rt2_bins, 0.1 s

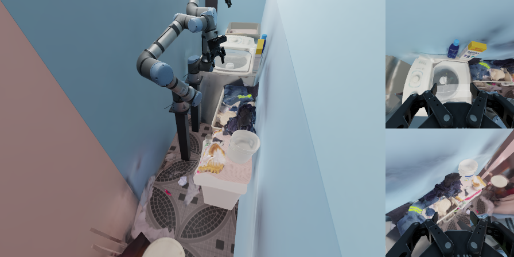R 299 -190 1164, 36 -28 -89, -60 -80 1, 87. L 266 589 1343, 47 -2 -88, -2 -100 1, 88. Camera 440 -1329 1738, -20 66 -73, 97 26 -4

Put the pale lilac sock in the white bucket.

0 136 113 117 128 128 100 0 128 128 128 128 128 128 0
